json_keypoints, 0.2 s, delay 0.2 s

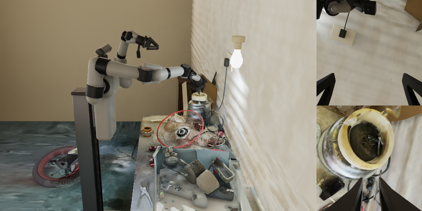R 557 189 226, 23 51 -83, 83 34 45, 21. L 273 242 498, 93 -2 -36, -9 95 -31, 89. Camera 475 -1756 837, -9 94 -34, 100 10 0
{"right": {"points": [529.0, 128.0, 324.8, 540.1, 182.3, 216.4, 574.1, 196.4, 234.8]}, "left": {"points": [161.2, 244.8, 540.5, 268.3, 293.5, 481.1, 278.3, 190.4, 514.7]}}

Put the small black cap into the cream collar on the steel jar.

{"right": {"points": [536.3, 59.3, 318.3, 539.4, 111.0, 207.1, 583.3, 126.9, 227.4]}}
